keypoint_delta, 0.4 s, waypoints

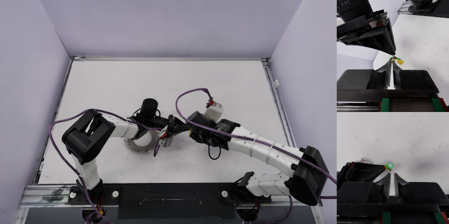R 115 818 396, -5 77 64, 92 28 -27, 9. L 79 825 417, 95 17 -25, -28 78 -56, 3. Camera 946, 0 86 52, 100 0 0

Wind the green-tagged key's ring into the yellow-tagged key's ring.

R507520481485447539470458542 L501498500501493499500505499
